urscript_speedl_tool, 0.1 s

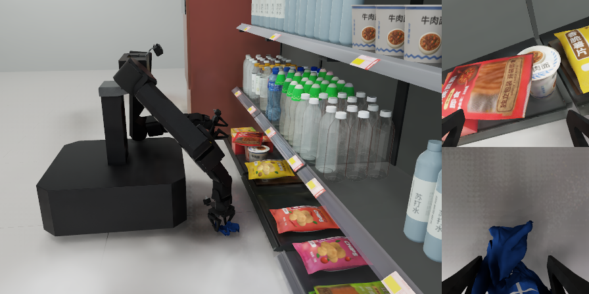R 2 912 1483, -1 100 0, 70 1 71, 61. L 28 640 2014, 91 38 13, 0 33 -94, 99. Camera 858, 0 34 94, 100 0 0

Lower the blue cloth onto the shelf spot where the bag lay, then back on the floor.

speedl(in_tool([0.000, 0.000, 0.000, 0.00, 0.00, 0.00]), a=5) # right
rq_move(107) # right
speedl(in_tool([0.000, 0.000, 0.000, 0.00, 0.00, 0.00]), a=5) # left
rq_move(3) # left
